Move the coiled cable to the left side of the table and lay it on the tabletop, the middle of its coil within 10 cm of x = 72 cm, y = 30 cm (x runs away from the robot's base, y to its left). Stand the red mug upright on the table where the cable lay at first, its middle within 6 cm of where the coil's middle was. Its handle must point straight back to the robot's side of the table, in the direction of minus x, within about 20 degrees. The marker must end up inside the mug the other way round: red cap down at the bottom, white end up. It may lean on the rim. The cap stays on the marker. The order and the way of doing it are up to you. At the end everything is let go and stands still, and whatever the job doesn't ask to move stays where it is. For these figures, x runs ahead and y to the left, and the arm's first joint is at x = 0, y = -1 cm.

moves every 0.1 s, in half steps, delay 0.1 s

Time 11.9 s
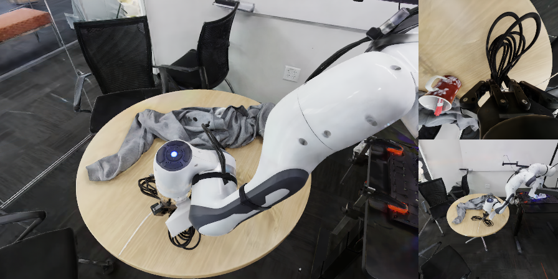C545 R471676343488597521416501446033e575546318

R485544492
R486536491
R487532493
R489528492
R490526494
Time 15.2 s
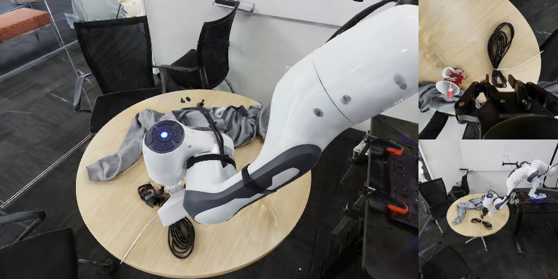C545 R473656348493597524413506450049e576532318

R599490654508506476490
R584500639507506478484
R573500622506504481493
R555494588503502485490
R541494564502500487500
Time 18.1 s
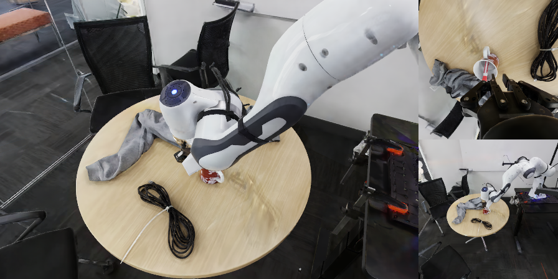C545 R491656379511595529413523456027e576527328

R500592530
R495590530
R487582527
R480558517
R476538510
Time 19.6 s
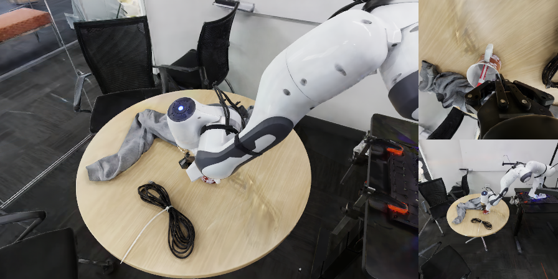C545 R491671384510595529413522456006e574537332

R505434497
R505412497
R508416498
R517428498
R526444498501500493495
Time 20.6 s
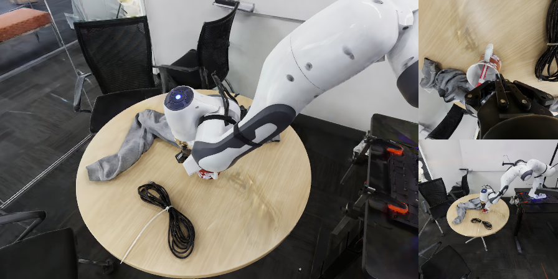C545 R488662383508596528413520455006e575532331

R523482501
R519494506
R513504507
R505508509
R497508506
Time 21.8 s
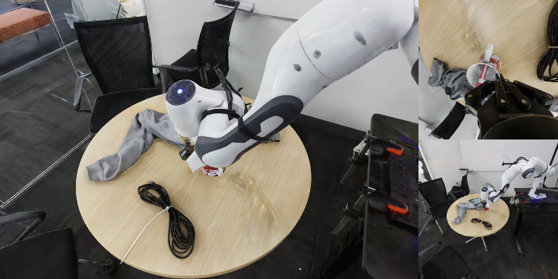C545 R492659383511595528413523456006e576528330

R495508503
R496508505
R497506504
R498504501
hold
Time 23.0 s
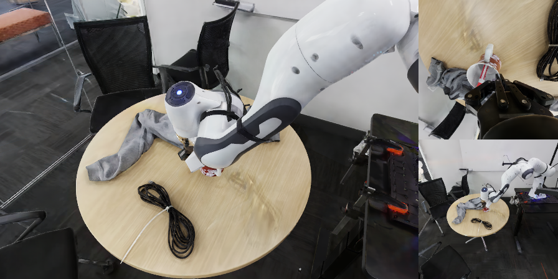C545 R491660383509595529413522455006e576528329

R554498452497472499495
R577492435496462497495
R580482438495464496495
R591474432495462496495
R597470431495460496495
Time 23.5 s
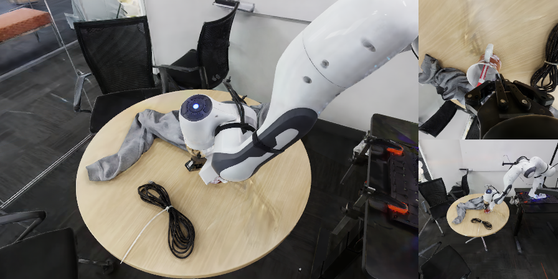C545 R497663375503595531422521441006e577523325

R592470438495462496495
R598470437495462496495
R599470434495460496495
R592470443495462496495
R595472441498462496495
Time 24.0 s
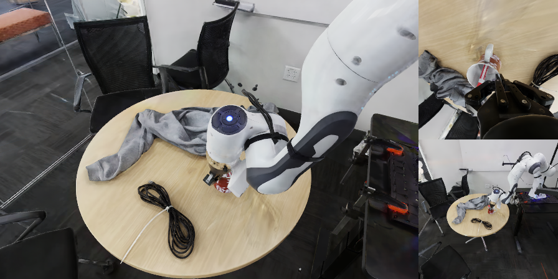C545 R508662363496595530438521425006e581514320

R596470438498460496495
R588472445500462496495
R591478445501462497495
R592484447503460496495
R576484464504468498495
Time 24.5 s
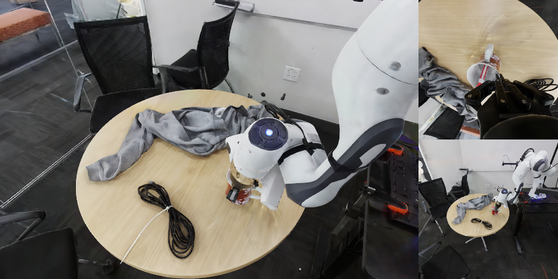C545 R520663351490596527457521412006e584509314

R562502481504476498495
R543518496504484498495
R528522510504490498495
R517526516504492498495
R511526517502494499495
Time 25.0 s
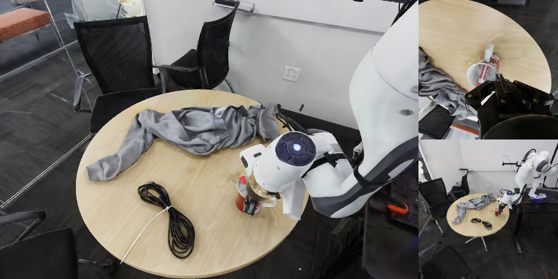C545 R528667346488596527465522409006e585509310

R506524515
R500520513
R499518514
R499510514
R499506514
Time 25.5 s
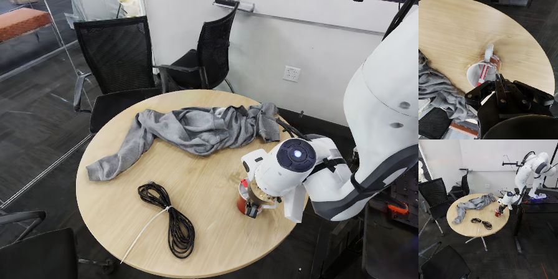C545 R528670347488596527466522409006e583513310

R500502513
R500502513
R500502513502498499523
R500502513502498499523
R502502512502498499521
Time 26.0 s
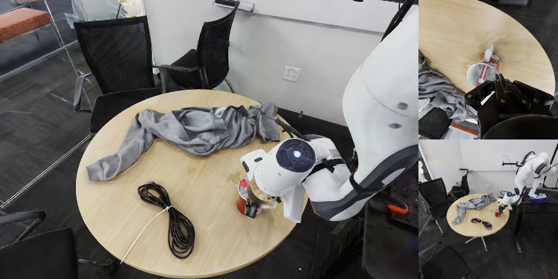C545 R528670347488595527466522408016e583513310

R503504510502498499512
R504502507
R502502504
hold
hold
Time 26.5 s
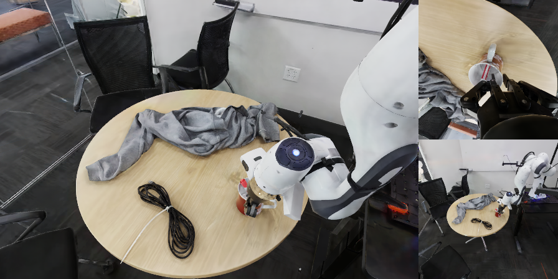C545 R528671348488595527467522408028e583513310

hold
hold
hold
hold
hold
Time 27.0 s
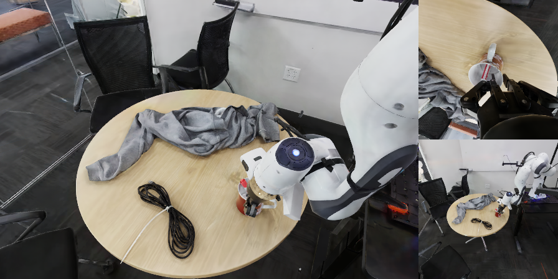C545 R528671348488595527467522408028e583513310

hold
R503480496
R507462492
R510436485498502501500
R518412479
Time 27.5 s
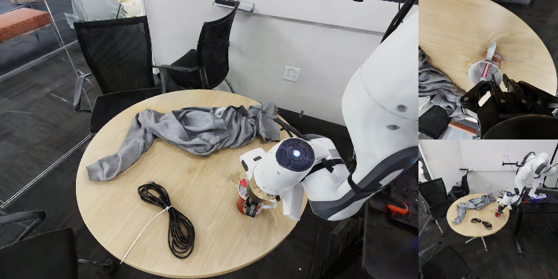C545 R527669348487595528468523408028e584512310

R528414501488512507500
R534426523481518510500
R536444535479518511500
R534464539478518509500
R527476529480514508500
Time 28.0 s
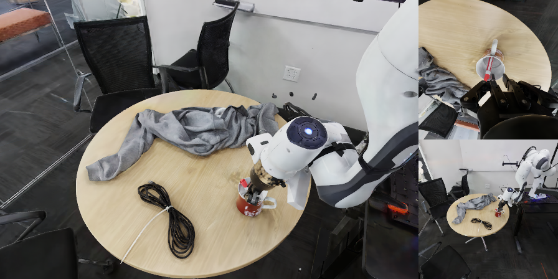C545 R529660353483596524459515410028e586504315

R520482517481510508500
R514482506483506507500
R513484500485504506500
R512482498485504506500
R512482501487504505500
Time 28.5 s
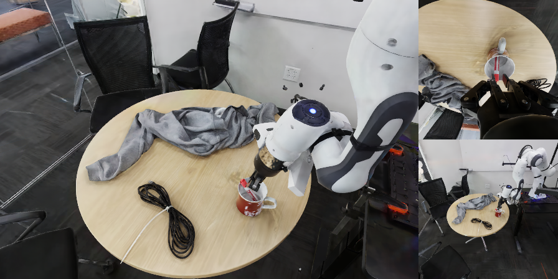C545 R530660358479596519452507413028e585503327

R513480502487504505500
R511480499488502504500
R510480493489500501500
R509480486491498500500
R507480483493496499500
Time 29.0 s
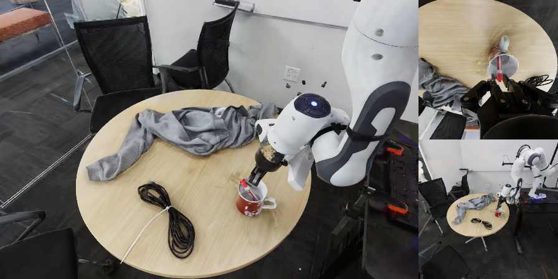C545 R531660361478596516449502414028e585502332

R507480483494496501500
R510480484496496500500
R510482488
R508486494
R505492497
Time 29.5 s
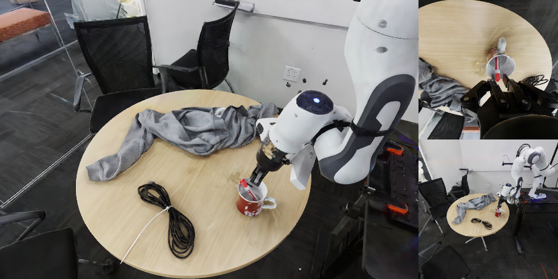C545 R531658359477596513451500413028e586500334

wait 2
R500506500
R498506501
R498506501
R498506501
R498506501
R498506501
R498506501
R498506501
R496530497500504500500
R495556494500506500500
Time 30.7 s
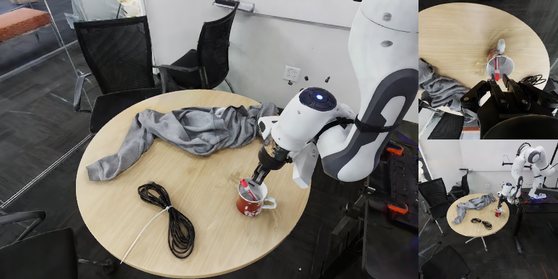C545 R533658358478597513450500413028e586501334

R486572496
R478582500
R471576506
R472566510
R473544509
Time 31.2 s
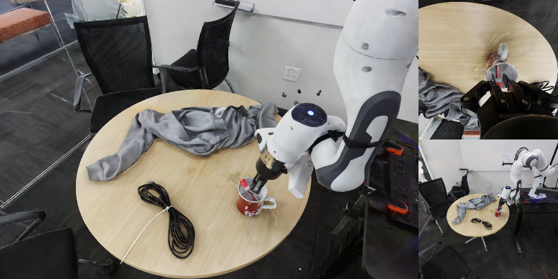C545 R532670358480597513450501414028e582509334

R478526509
R480510506500502504500
R484502504
R486500503500502504472
R490500503500502504472
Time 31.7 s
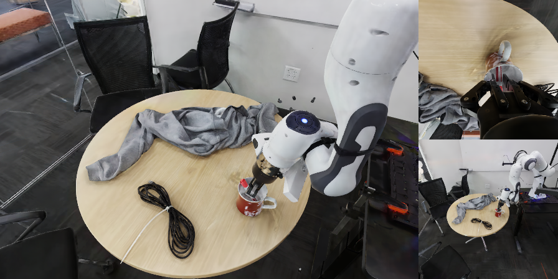C545 R530672358479597513449501414021e580513334

R493502504500502504475
R495502503499500503484
R497502504501498502484
R497502504500498500484
hold
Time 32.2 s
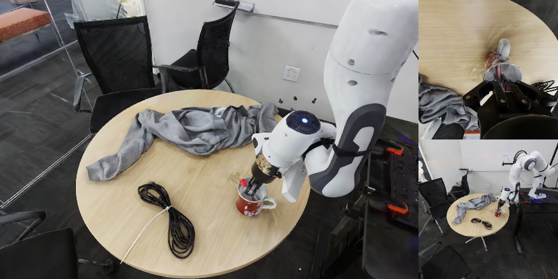C545 R529672358478597513448500415016e580513335

hold
hold
hold
hold
hold
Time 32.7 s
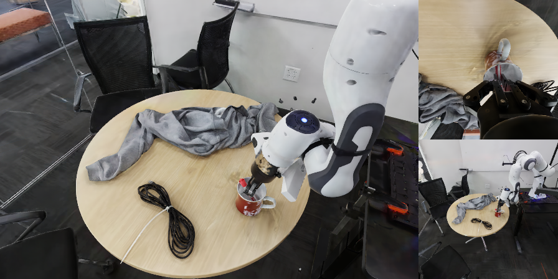C545 R529672359478597513449500414016e581511335

R502484499
R500466500
R496430505
R492394506
R489362510
R495342512
R506354508
R516376505
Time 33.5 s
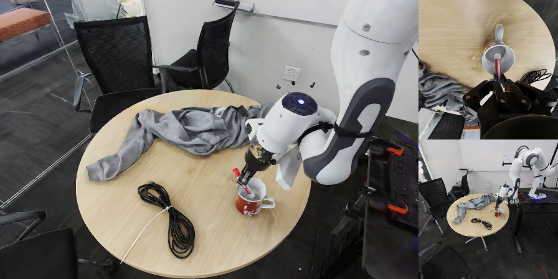C545 R522655361476596513449499414016e586502336

R528416501
R535448498
R536472495
R533482494
R529482494
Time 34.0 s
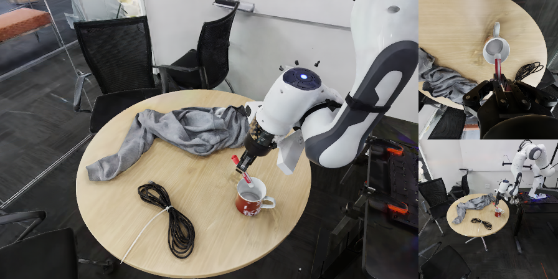C545 R522647362476596513448499414016e592493337

R525480496
R520480496
R514482497
R508486498
R504494498
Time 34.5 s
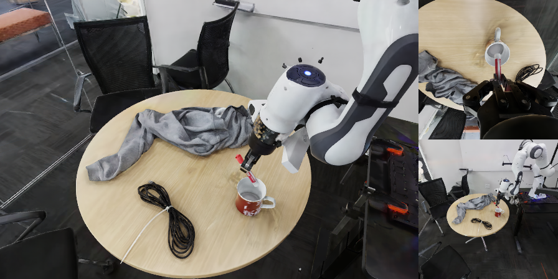C545 R525645361478597513449500414016e594491337

hold
R497504499
R496506500
R496506500
R496506502
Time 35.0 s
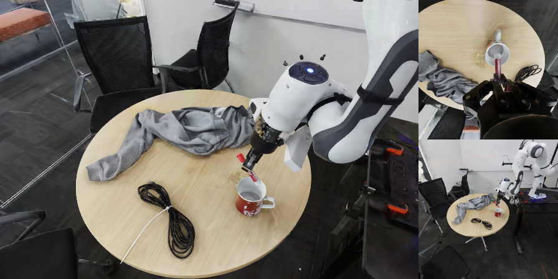C545 R526644361478597513449500414016e595490336

R496506502
R496506502
R496506500
R496506500
R493508508502494495490
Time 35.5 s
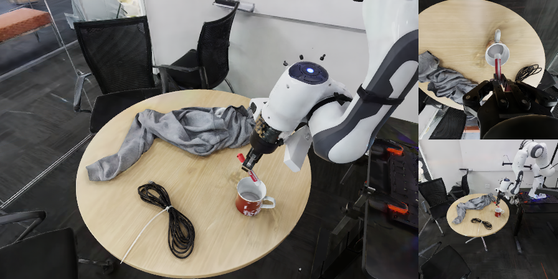C545 R526644361479597513448500414016e595490337

R493510517503488489490
R489514531504480478490
R487516543505472470490
R483518554504466464490
R479520554500462462490
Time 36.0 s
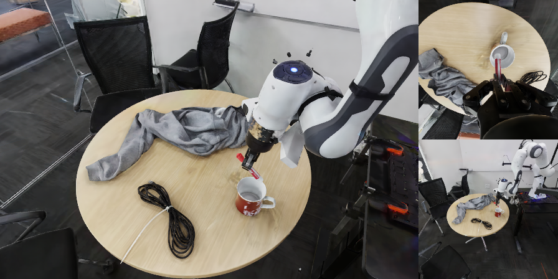C545 R526646366492599515458510410016e594491339

R478524552497460461490
R476526549495458460490
R477530546492458459490
R476530544490460460490
R473532543488460459490
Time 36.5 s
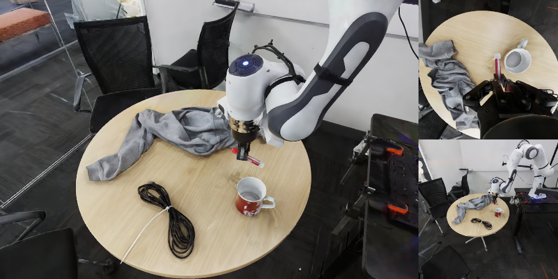C545 R526648376515598515483518403016e591497347

R472532542486460460490
R470534543483460459490
R470536543481462460490
R470554543477462460490
R470570541475464461490
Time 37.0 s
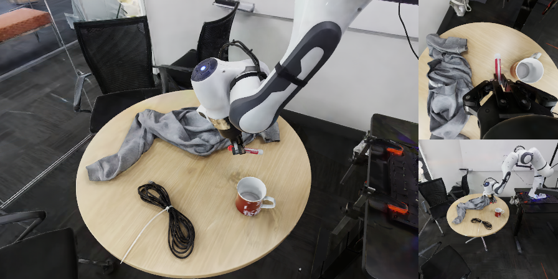C545 R525652387541590516511512401016e584513352

R469592532477472469490
R470610520482478478490
R473606509484484486490
R475608500487490493490
R478606496487492498490
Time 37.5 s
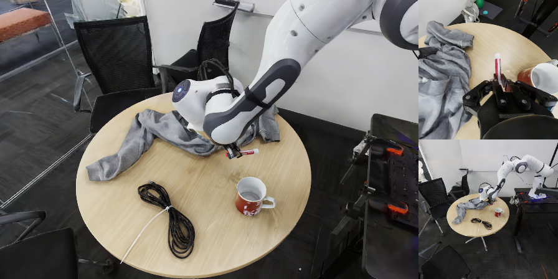C545 R524667391551585516522505403016e578531355

R478586493488494499490
R480580492489496501490
R481578494489498501490
R483566493490498503490
R483558493490498503490
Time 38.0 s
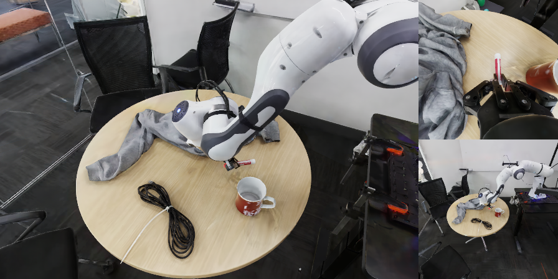C545 R523681392551584516523504403016e577546355

R485538492489498501490
R485522492489498501490
R486512491489498501490
R488508490490498503490
R490506489489498501526
